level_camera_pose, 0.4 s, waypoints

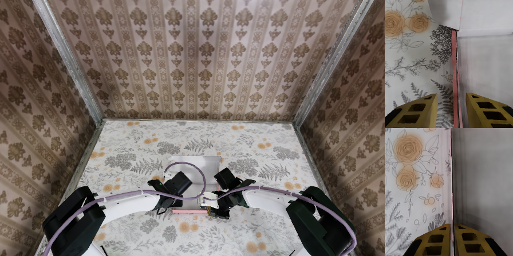R 71 831 300, -50 87 -1, 2 2 100, 1. L -88 813 353, 0 90 43, 100 2 -2, 25. Camera 856, 0 74 67, 100 0 0
R518708325450587499502502600001 L478703338500590543600502498025

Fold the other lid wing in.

R518708325450587499501502600000 L476694340523586545596488474047
